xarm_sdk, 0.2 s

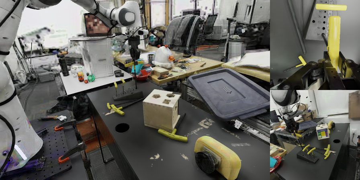R 661 221 225, -4 0 -100, 14 99 -1, 19. Camera 196 -633 490, 42 80 -43, 86 -50 -9
arm.set_servo_cartesian([661.5, 221.3, 225.3, -179.5, -2.2, 171.8])
arm.set_gripper_position(189)

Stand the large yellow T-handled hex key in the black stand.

arm.set_servo_cartesian([661.1, 221.1, 214.3, -179.5, -2.3, 171.9])
arm.set_gripper_position(0)
